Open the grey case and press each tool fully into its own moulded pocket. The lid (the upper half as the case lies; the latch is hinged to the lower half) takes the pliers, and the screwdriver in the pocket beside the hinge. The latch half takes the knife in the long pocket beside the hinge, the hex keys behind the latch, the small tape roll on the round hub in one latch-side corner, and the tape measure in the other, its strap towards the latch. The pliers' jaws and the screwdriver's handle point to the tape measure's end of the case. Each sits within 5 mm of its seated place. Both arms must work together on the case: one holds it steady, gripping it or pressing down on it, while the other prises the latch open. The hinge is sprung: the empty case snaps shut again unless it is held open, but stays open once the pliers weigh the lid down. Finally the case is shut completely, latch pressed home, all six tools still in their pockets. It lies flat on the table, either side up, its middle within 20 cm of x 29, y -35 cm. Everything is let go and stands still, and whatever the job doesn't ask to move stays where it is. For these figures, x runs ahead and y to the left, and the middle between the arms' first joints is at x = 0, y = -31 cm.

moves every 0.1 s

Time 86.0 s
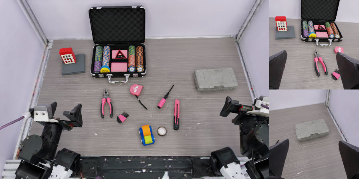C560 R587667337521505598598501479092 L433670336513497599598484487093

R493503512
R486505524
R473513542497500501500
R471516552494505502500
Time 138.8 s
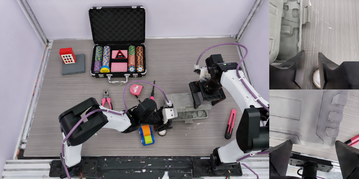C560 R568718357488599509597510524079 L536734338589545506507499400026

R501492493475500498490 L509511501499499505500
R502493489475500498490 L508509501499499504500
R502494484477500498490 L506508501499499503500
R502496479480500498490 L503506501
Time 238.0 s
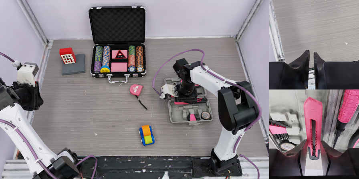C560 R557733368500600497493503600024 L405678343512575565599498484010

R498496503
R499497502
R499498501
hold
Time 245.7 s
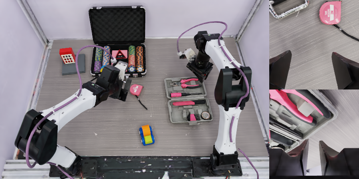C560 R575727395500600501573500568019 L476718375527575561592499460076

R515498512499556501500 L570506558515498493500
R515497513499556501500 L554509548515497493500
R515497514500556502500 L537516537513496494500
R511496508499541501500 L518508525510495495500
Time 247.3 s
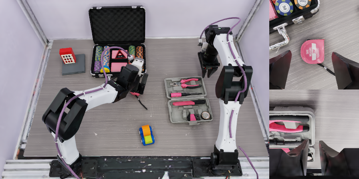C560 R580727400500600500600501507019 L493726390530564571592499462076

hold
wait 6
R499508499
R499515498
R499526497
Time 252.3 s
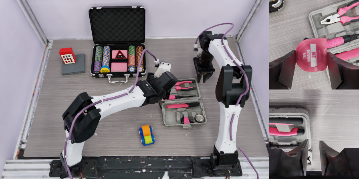C560 R577730395500600500600500506020 L521715375518566573597499477058

R555480504 L522487482504482500490
R550483503 L517488484503483501490
R540489502499496500500 L511488486503485501490
R525497500497496500500 L507487489503486501490
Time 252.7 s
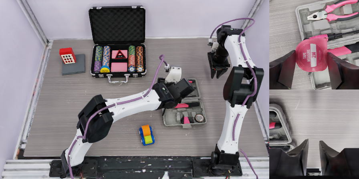C560 R590723397500600504600500504020 L531715369511567574599498486058

R514504499496496501500 L504486489504487502490
R507508499496497501500 L504486491504488502490
R506511500496498501500 L503486491504490502490
R506512501497498501500 L500487492504491503490
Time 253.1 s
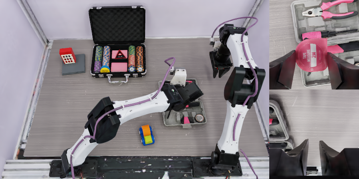C560 R591721396500600503600500507020 L535715366507567574600498493058

R506512501497498501500 L498487494505492503490
R506511501497499500500 L498486495505492502490
R505508501 L498486494505493502490
R503503501 L499485495505493502490
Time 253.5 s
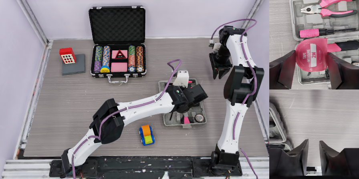C560 R593725396499600500600501508020 L537716365504567574600498497058

R502499501 L498484496505494502490
R501497500 L495485498505495503490
R501498500 L492485499505496503490
L492485500505496503490
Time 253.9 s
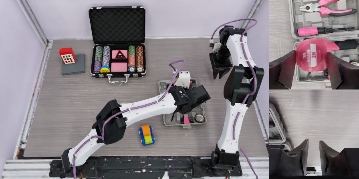C560 R593725397499600500600501508020 L538716364502568573600498499058

L493484500506496502490
L494484501506497502490
L494486500505497502490
L495489500504498501490
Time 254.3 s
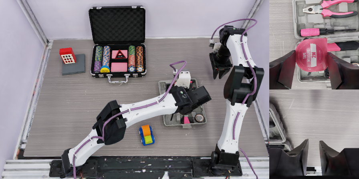C560 R593725397499600500600501508020 L537714364499566576600500501058

L497491501503499500490
L498495501
L498497501
L499497500
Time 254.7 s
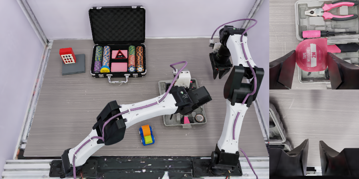C560 R593725397499600500600501508020 L537712364498564577600501502058

L499498500
L499498499
L500497500
L501495500
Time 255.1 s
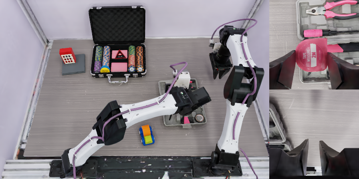C560 R593725397499600500600501508020 L536714364497564577600502502058

L502493501
L502494501
L502497500
L501502500
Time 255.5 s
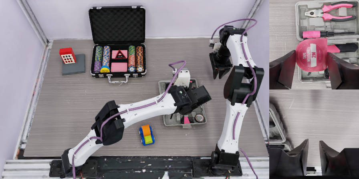C560 R593725397499600500600501508020 L536711364499563577600499502058

L500504500
L500504500
L500504500
L500504500
L500504500
L500504500
L499509499
L497513498
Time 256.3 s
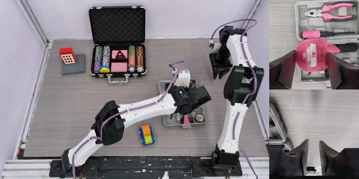C560 R593725396499600500600501508020 L536712364499563577600500501058

L491517497
L487515496500500500490
L483503497
L483491500502500495490
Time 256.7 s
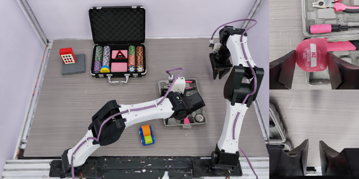C560 R593725396499600500600501508020 L530720362496565576600505501058

L480486501502500494490
L478489502502500496490
L477492503501499496490
L477494504501499497490
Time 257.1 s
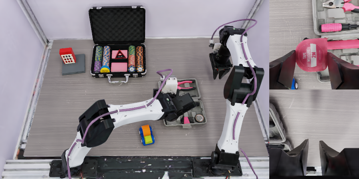C560 R593725396499600500600501508020 L523718360497564577600503501058

L476495503501499497490
L476495502500500497490
L485494502500500497490
L495494503500500496490
